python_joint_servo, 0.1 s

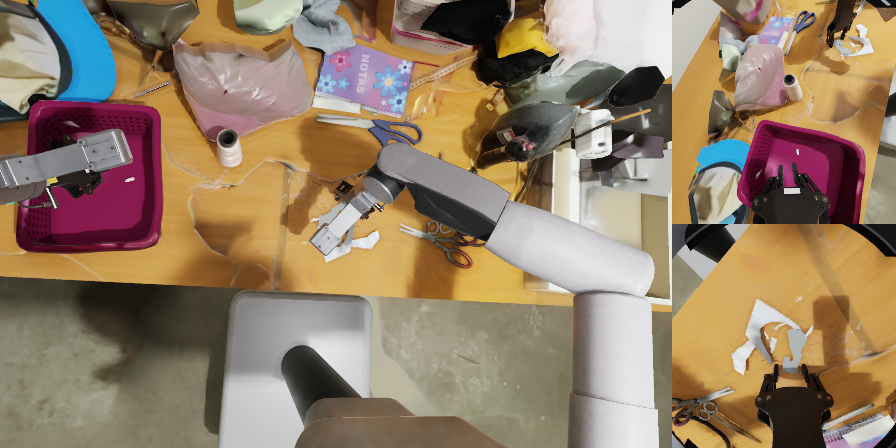R joints 83 9 -113 -70 9 10 65, 427 3 13, 0 0 -100, 64 77 0, 42. L joints -80 90 93 -89 -27 9 -55, 429 454 147, 39 -27 -88, -88 -39 -28, 17. Camera 262 210 862, 14 -21 -97, 6 -97 22
right.servo_j([1.455, 0.158, -1.977, -1.223, 0.150, 0.173, 1.126])
right.gripper.move(0.042)
left.servo_j([-1.402, 1.571, 1.620, -1.560, -0.465, 0.156, -0.963])
left.gripper.move(0.017)

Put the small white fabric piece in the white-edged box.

right.servo_j([1.453, 0.155, -1.985, -1.217, 0.149, 0.162, 1.118])
right.gripper.move(0.021)
